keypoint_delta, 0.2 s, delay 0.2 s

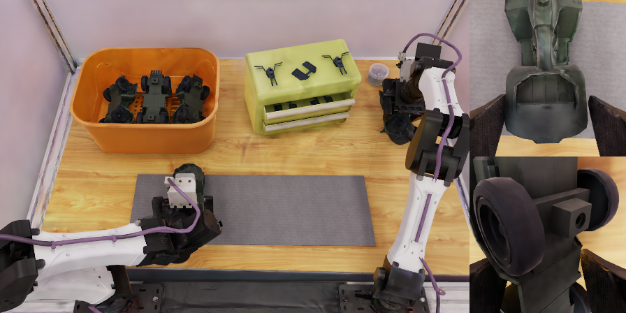R 465 932 688, 3 94 34, 100 0 -8, 69. L -127 899 371, -1 58 81, 100 0 2, 83. Camera 969, -1 86 51, 100 1 0

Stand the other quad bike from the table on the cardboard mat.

R500500500541500497459500503 L500490500503502501494501500
